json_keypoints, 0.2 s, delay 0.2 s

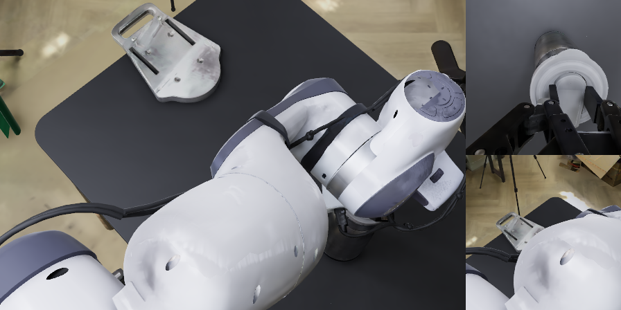R 566 25 268, 0 0 -100, 66 75 0, 34. Camera 199 -67 1169, 25 29 -92, 76 -65 0
{"arm": {"points": [566.1, 24.7, 387.6, 548.1, 4.4, 267.6, 583.8, 45.1, 267.5]}}

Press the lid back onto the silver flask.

{"arm": {"points": [563.6, 25.0, 380.5, 556.7, 17.5, 260.5, 570.0, 32.5, 260.5]}}
